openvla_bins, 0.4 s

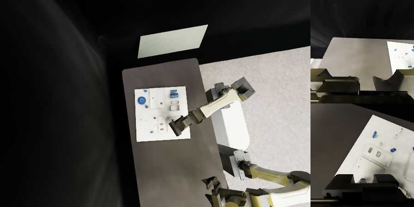R 165 146 1006, -42 42 80, -53 -83 15, 13. L 270 450 769, -72 23 65, -19 -97 14, 73. Camera 1058, -1 -16 -99

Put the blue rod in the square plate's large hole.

128 127 120 127 127 128 123 128 128 128 128 128 128 251
